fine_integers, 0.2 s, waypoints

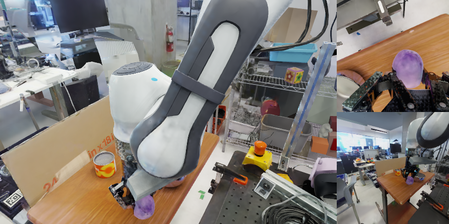R 459 149 65, 1 1 -100, 35 94 2, 45. Camera 210 416 529, 47 -73 -50, -84 -54 0
45864,14898,6468,5619,30843,235,4530

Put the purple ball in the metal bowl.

45251,14516,7158,5626,30933,-32,468
